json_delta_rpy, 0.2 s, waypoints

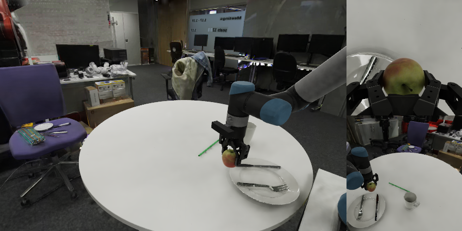R 418 15 102, 0 0 -100, 94 -34 0, 64. Camera 174 611 562, 62 -66 -42, -73 -69 0

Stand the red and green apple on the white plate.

{"arm": {"position": {"x": -85.8, "y": -53.9, "z": 10.9}, "rotation": {"roll": 0.0, "pitch": 0.0, "yaw": 15.6}, "grip": 0.29}}
